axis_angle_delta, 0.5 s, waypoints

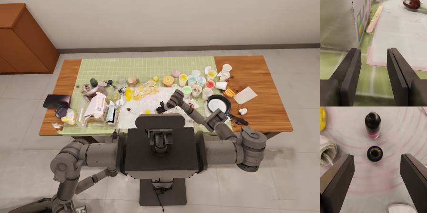R 425 -16 100, 35 17 -92, 45 -89 0, 36. L 290 335 33, 92 7 -37, 9 -100 3, 21. Camera -170 -6 1255, 48 1 -88, -2 -100 -2

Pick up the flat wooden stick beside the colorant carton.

right position: 0.0 0.0 0.0; gripper: 3.6
left position: 5.4 -1.3 -0.2; rotation: -0.13 -0.02 0.99 17.3; gripper: 2.1
